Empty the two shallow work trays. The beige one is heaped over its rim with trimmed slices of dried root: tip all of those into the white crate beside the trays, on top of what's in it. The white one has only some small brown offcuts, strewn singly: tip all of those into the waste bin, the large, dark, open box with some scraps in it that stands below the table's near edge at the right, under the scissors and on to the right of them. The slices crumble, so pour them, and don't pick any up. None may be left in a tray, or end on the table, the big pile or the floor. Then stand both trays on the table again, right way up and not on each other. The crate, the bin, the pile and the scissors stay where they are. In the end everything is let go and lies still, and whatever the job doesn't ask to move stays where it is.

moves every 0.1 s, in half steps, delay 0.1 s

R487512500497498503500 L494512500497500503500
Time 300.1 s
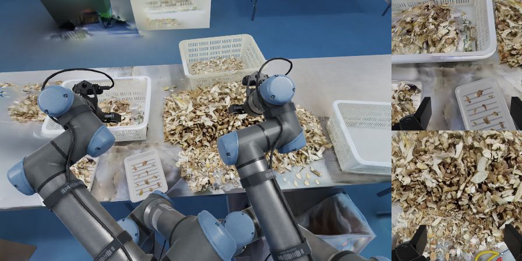C556 R550664383496587548600500507087 L417665372496588547600502505087

R474524501495496504500 L489524499497498505500
R454542502491494508500 L480542501492498509500
R444552503489492509500 L476550500491496511500
R430566502485492510500 L469562501488496513500
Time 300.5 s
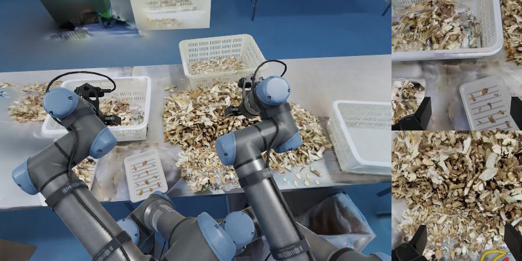C556 R545669383492589545599504510087 L414670372492589544600506506087

R423572500485490510500 L466570498488496513500
R414580498484490512500 L462580499486496515500
R410584496482488513500 L462584499485496516500
R403592494481488511492 L459590498484496519492
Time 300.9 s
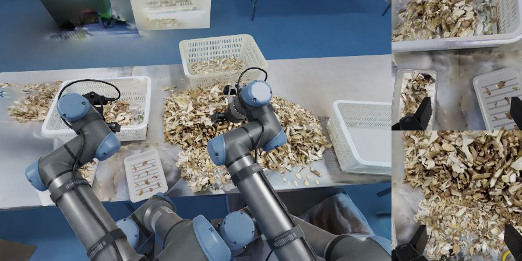C556 R531682383483592536598512515087 L408683371483592536599515508087

R400594494481486511492 L458592497483496520492
R396598492481486511483 L455596494483496520483
R396600492481486511491 L455598494482494519489
R393602489479488510481 L454600492483496517480
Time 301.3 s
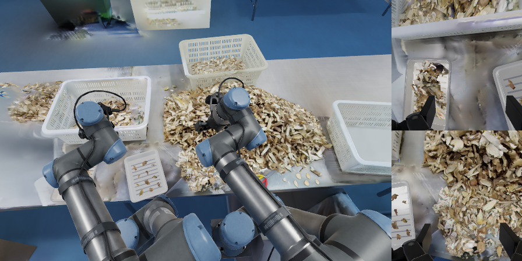C556 R512699382474594523595522522074 L400700370471592526596528508075

R393602489479488510490 L454600492483496517489
R393600487481488509480 L455598488483496517480
R396598487481488509491 L457596487483496517490
R400594486482488507482 L459594486483496514481
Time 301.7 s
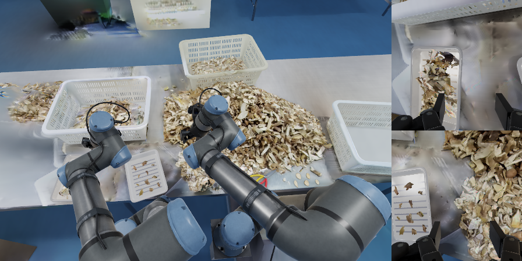C556 R493717380467594509592530526054 L391718369460590515592540507054

R405592485482488507490 L460592487485498513490
R410586485484490506481 L464586486485498513480
R414582487484490506490 L466582485488498513489
R427572489485492505488 L468572485489498512488
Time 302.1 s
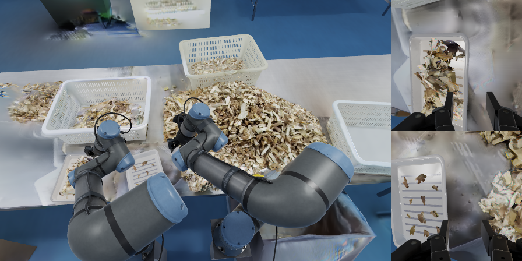C556 R475733378462593496588537529035 L384735366452587505588548504035

R433564489488492505500 L471564485489500509500
R445550492491494502500 L477550488491500508500
R455540494493494504500 L482542492494500505500
R476520497 L490522495
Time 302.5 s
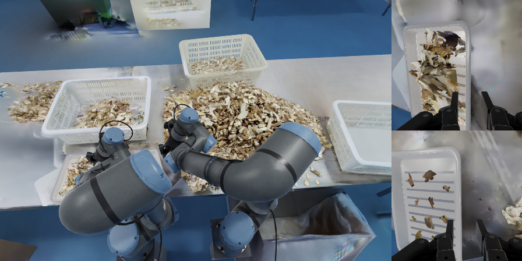C556 R464744376460591487586541530028 L379746364446584500584554502028

R489508499 L497510497
hold
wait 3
R499510493 L493508492
R497520484 L487518485
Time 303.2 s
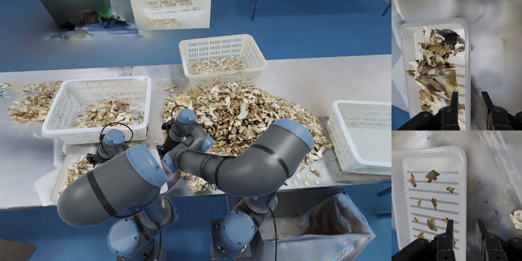C556 R462746376460590486585543530028 L378748363446584499584554501028

R493534474 L480530477
R491540471 L478536474
R488548471 L473542475
R486550472500502497500 L470546478
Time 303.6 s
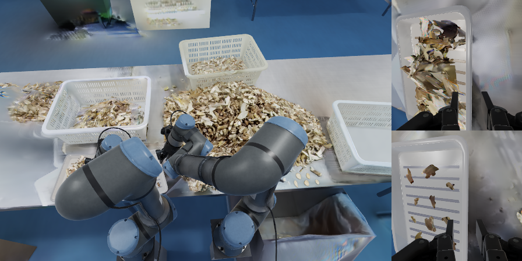C556 R460752371459590486585543530028 L375753359446584499584554501028

R485550479 L471546488
R483550486 L471544494
R485544492 L476538500
R486538493 L479534500
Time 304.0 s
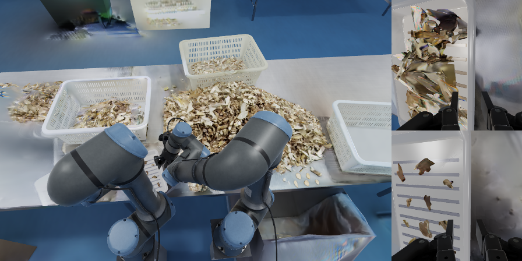C556 R457761368460591486586542530028 L370761357446584499584554501028

R490524495 L487524500
R495520497 L489516499
R497512497 L493508501
R500510497 L494506500
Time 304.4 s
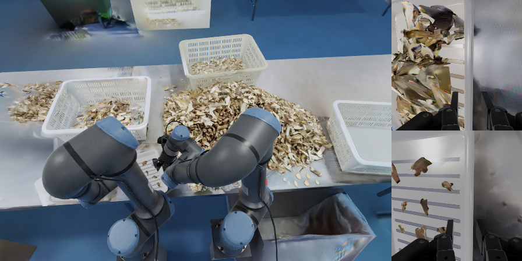C556 R455765367460591486586542530028 L367765357446584499584554501028

R500504497500500500472 L498504501500500500472
R502502499500500500472 L498502501500500500472
R502502499500500500475 L500502500500500500473
R502502499500500500491 L501502502500500500487
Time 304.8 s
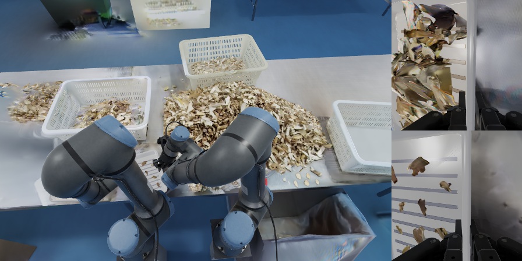C556 R455766367460591487586542530009 L367765357445584499584555501011

R502502499500500500491 L501502502500500500490
R502500499500500500491 L501502502499500498490
L501502502499500498490
hold
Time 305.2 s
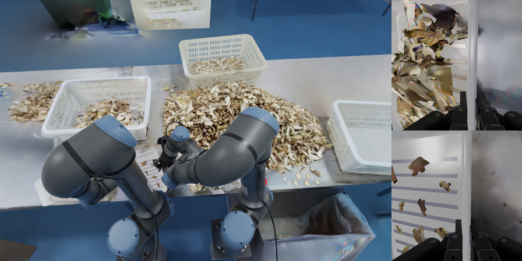C556 R455766367460591487586542530009 L367765357445584499584555501010

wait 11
R502494499 L501496502
R502488499 L501490502
R500474500 L501476502
R498462501 L498462501
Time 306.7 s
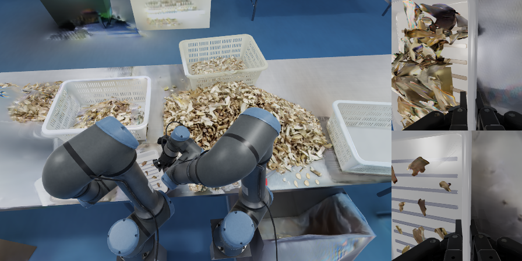C556 R455765367460591486586542530009 L367764357446584498584554501010

R512448505 L501450502
R528442508500502500491 L504446502501498502490
R549436511500506500491 L508442501
R560434511501508502491 L510440499501496502490
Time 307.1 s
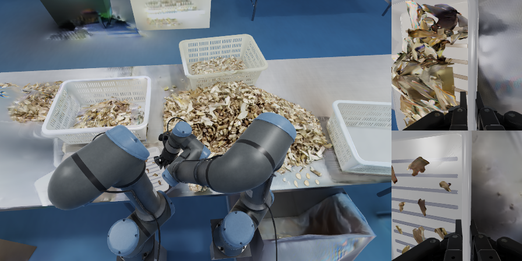C556 R459756367461591486586542529009 L368756356446584498584554502010

R580434510501510502491 L514436498500496500490
R592438508501510502491 L516434500500494500490
R604440508498510501491 L520430499
R612442507498512501491 L520430499501496502490
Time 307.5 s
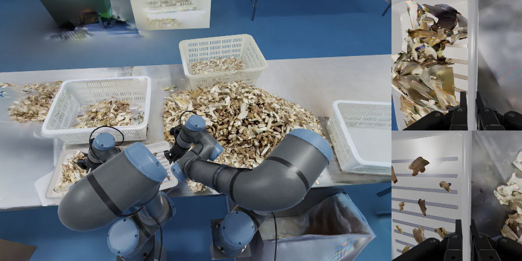C556 R473745369460591489588542524009 L371745356446584496584554504010

R622442506500514500491 L524430498501496502490
R625444503501516502491 L526430499
R632446500501516502491 L530430501501496502490
R635448497501516502491 L530432504
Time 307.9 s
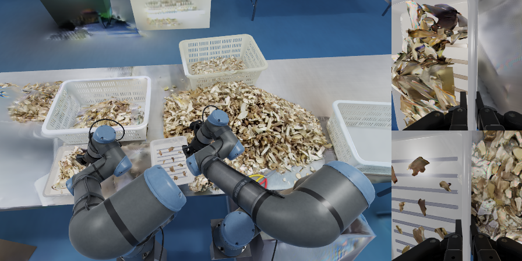C556 R496735370459591492589542516009 L375733355446584495584554506010

R641448495500518500491 L532434507
R641448495500520500491 L533436508500498500490
R641450489500524500491 L536440514
R641450486503526500491 L536442517
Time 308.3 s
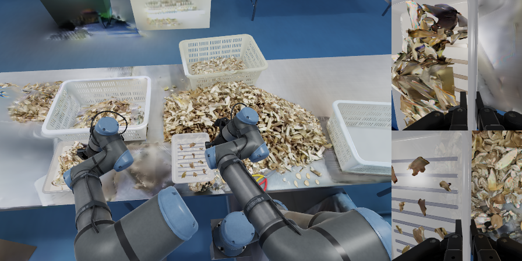C556 R521726368458591497591542505009 L381722356446584495584554507010

R639452480503528500491 L537448524
R639456478503528500491 L538452528
R637460469501532502491 L538458538
R634462466501534502491 L539464543501502502490
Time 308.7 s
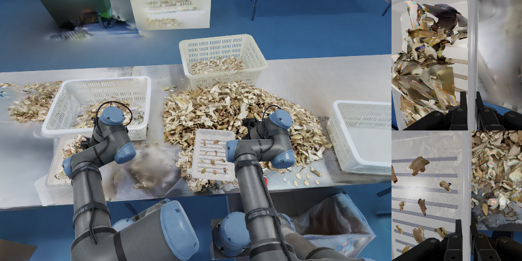C556 R547718364458591505590542489009 L388713360446584494584554507010

R630466461500538500491 L540468550501504502490
R628468461502540499491 L540472553
R622474458502544499491 L540476558500504500490
R619478458502546499491 L539482561
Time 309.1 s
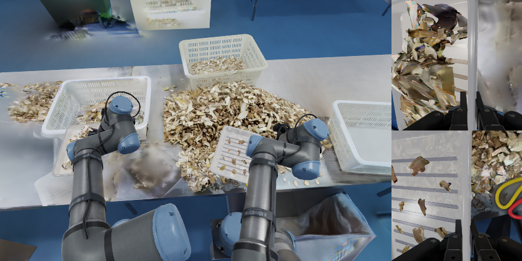C556 R571713357461591515585542467010 L396707369446584496584555506010

R614486457500550500491 L538486565500506500490
R612488456500552500491 L538488568
R607492453501556502491 L539490569500506500490
R606492451502556499491 L540492571
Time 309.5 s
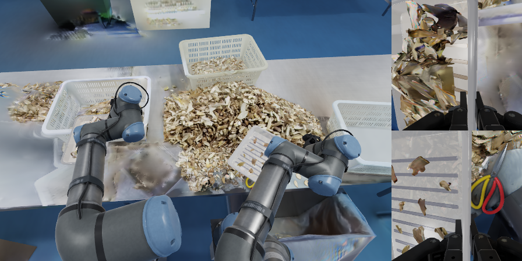C556 R592710349467591526570542442010 L403705381446584497584554503010

R602496449502558499491 L539494572500506500490
R600496445502558499491 L538496575500506500490
R597498440500560500491 L537498574500506500490
R594500437500560500491 L536500575500506500490
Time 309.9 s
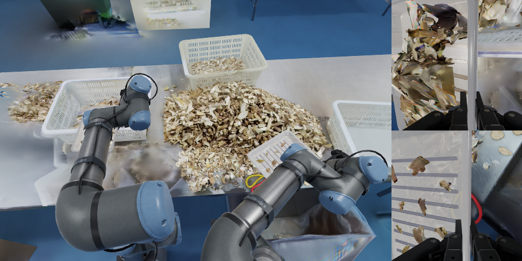C556 R610710339479591537545542421010 L410704394446584499584554500010

R590502436500560500491 L534502573
R588502434502560499491 L534504573500506500490
R583504431502560499491 L535504571
R582504429500558500491 L533504572501506502490
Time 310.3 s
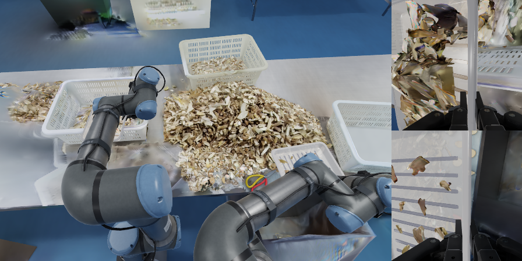C556 R626710327494591542512542410010 L416705407446584501584554498010

R579506429500558500491 L532504570501506502490
R577506431500556500491 L531506566500506500490
R573504434502554499491 L528504563
R569508436500550500491 L527506559500504500490
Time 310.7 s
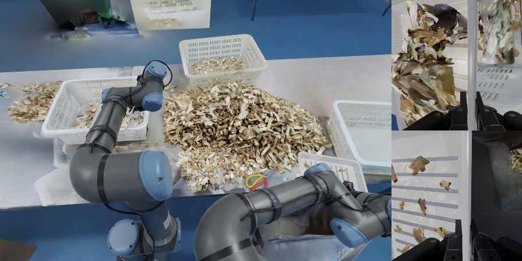C556 R641712315510591541479542412010 L422706420446584503584554495010

R564506439500548500491 L523506554
R562506444500544500491 L522506550500506500490
R555504450502540499491 L519504544
R550504457500536497491 L518506540
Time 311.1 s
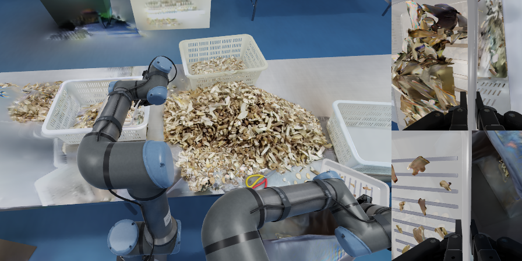C556 R652713304521591536454542422010 L426707429446584504584554493010

R538504464499528498491 L513506531
R530504471500522500491 L511504525501502502490
R518500484500512500491 L506502513
R510496494 L502500506
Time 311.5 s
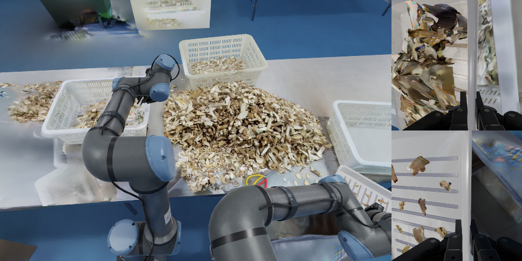C556 R658715298527591532442542430010 L429708434446584504583555492010

R503496500
R503496500
R503496500
R503496500
hold
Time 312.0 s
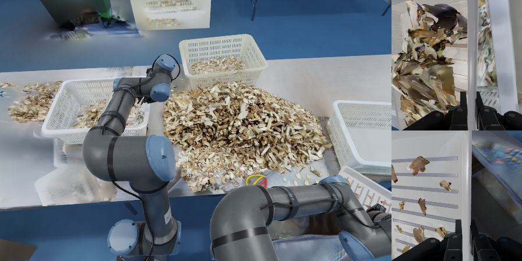C556 R659714297528591532441542431010 L429708434445584505583555492010

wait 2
R490498501501500504491 L498498525502500496490
R480498501499500508491 L498496549502500493490
R462494501497500518491 L498498559501500486490
R453494504495500525491 L501500547501500483490
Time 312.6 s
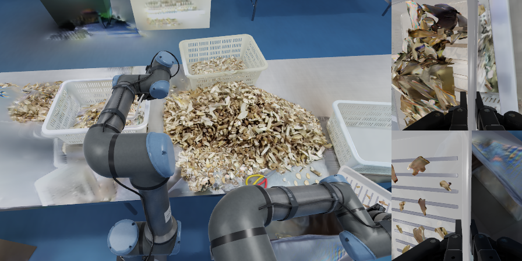C556 R657714297524592532439540431010 L429707440448585506585553492010

R437490507493500535491 L503498534503500476490
R427490510494500539491 L502496527504500470490
R421486510494500539491 L500494518506500464490
R421488510494500539491 L498492513506500461490
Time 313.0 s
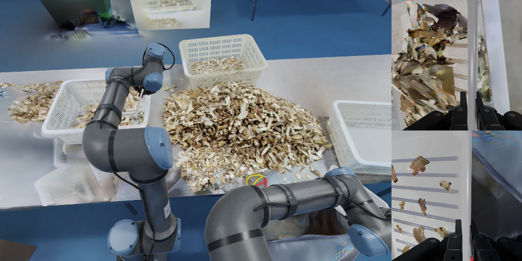C556 R645712298504596528433523430010 L429707446462592508592539493010

R425488512493500538491 L493490504506500458490
R427488513493500538491 L490488501507500457490
R428490515493500541491 L483486496508500454490
R427490516493500543491 L480484496508500451490
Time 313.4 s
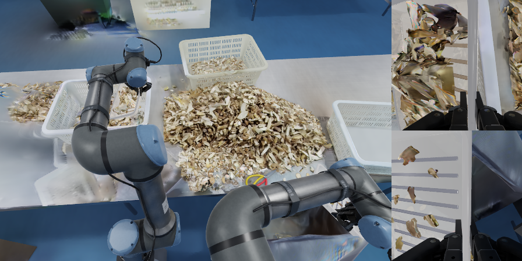C556 R632710300481595524429504430010 L428705447487598512599513494010

R436490518492500549491 L471484494508500451490
R445490519492500552491 L469484495508500451490
R460498521492500558491 L462474493508500451490
R466508522492500558491 L459468493508500451490
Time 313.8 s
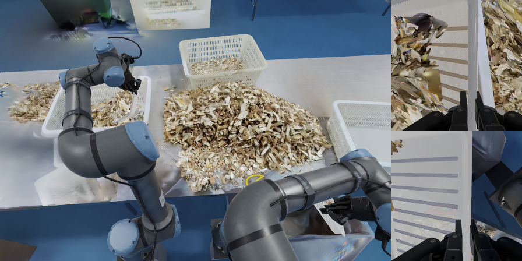C556 R620708303453586520432478430010 L423702446518597517598483494010

R481516524490498559491 L452458494508500451490
R491520523490498559491 L452458494508500451490
R515518521490500559491 L447458493508500451490
R533516519490500556491 L445464492508498451490
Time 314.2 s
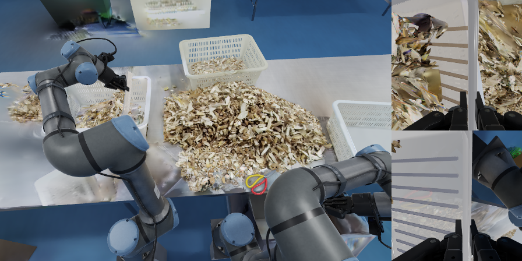C556 R617710308424564515446451432010 L414694445547586522588454492010

R553508518492500552491 L442470492508500451490
R561504516492500549491 L442472492508500451490
R566502515492500546491 L438474493508500451490
R564504513492500546491 L438474493508498451490
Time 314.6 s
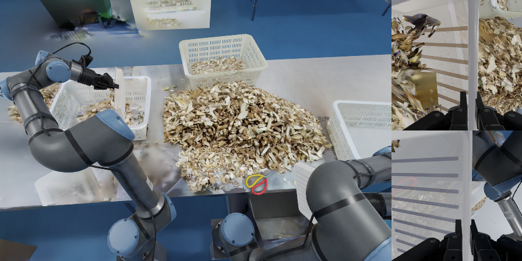C556 R627712311408537512465432435010 L404688443570566525570430489010

R559506513493500541491 L440476491508498454490
R555508508494500536491 L442478492508500454490
R546508508495500528491 L447480493507500459490
R539508506495500525491 L451484495507500462490
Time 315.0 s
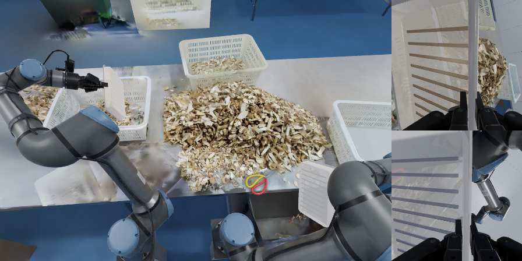C556 R637713313402513511483423438010 L393684441586542528547413486010

R524506503496500517491 L462490496505498469490
R514506501499500511491 L468494496503500473490
R504502499 L477498498501500483490
L484498500501500489490
